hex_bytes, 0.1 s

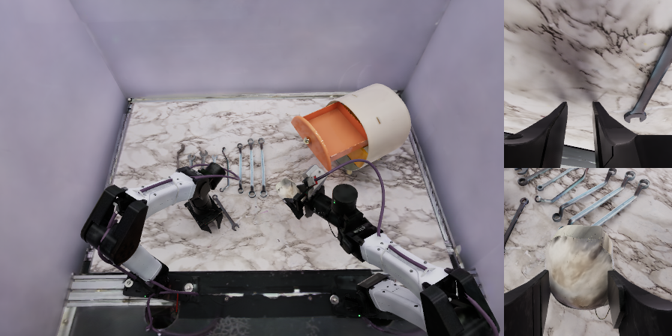R 97 814 410, -70 24 68, 69 -1 72, 54. L -153 936 356, 0 100 -1, 82 0 58, 27. Camera 954, -2 85 52, 100 3 0

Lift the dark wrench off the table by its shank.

8008008008008008007527E58B37BA7E980A804B3F
